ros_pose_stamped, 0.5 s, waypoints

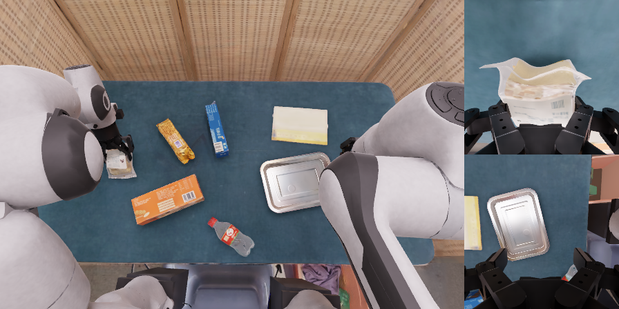R 329 -245 315, 0 -2 -100, -100 -2 0, 85. L 431 417 41, -50 -9 -86, 20 -98 -1, 65. Camera 163 -7 873, 36 3 -93, 8 -100 0
right_pose: {position: {x: 0.3288, y: -0.2453, z: 0.3151}, orientation: {x: 0.713, y: -0.701, z: 0.006, w: 0.007}}
right_gripper: {position: 0.0849}
left_pose: {position: {x: 0.4305, y: 0.4175, z: 0.0408}, orientation: {x: 0.960, y: 0.097, z: -0.263, w: 0.019}}
left_gripper: {position: 0.0650}

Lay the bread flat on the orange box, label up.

left_pose: {position: {x: 0.4292, y: 0.4143, z: 0.1200}, orientation: {x: 0.961, y: 0.087, z: -0.261, w: 0.024}}
